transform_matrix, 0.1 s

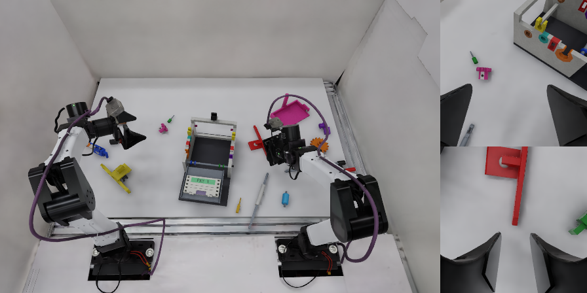R 333 -221 64, 60 24 -76, 40 -92 2, 34. L 389 271 183, 47 -84 -28, -87 -49 1, 94. Camera -170 -14 946, 53 -1 -85, -1 -100 0
right matrix: 0.691 0.400 0.602 0.333 0.317 -0.916 0.245 -0.221 0.649 0.022 -0.760 0.064; gripper: 0.034
left matrix: 0.145 -0.870 0.472 0.389 -0.238 -0.494 -0.836 0.271 0.961 0.009 -0.278 0.183; gripper: 0.094

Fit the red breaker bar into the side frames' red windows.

right matrix: 0.627 0.264 0.733 0.352 0.171 -0.964 0.202 -0.219 0.760 -0.001 -0.650 0.068
left matrix: 0.146 -0.870 0.472 0.389 -0.237 -0.494 -0.837 0.271 0.960 0.010 -0.278 0.183
